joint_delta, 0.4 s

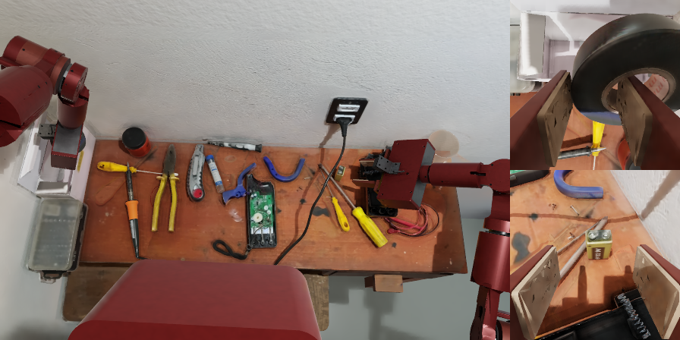R joints 156 -74 -86 -67 55 95 -72, 488 -253 83, 23 67 -70, 94 -33 0, 45. L joints 137 -103 -71 -59 6 -50 77, 489 394 153, -2 44 -90, 100 4 0, 25. Camera 184 -22 912, 34 2 -94, 5 -100 0

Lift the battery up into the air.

R504495499518496498483499 L506501503496504510500475
